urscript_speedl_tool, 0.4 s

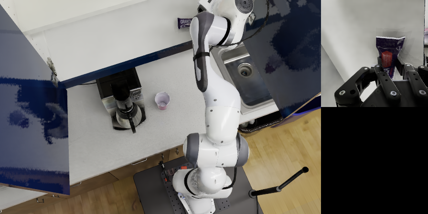R 156 1016 755, -30 85 43, 7 46 -88, 34. Camera 1693, 0 94 34, 100 0 0

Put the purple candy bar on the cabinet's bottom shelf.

speedl(in_tool([0.000, 0.000, 0.000, 0.00, -0.02, -0.02]), a=5)
rq_move(255)
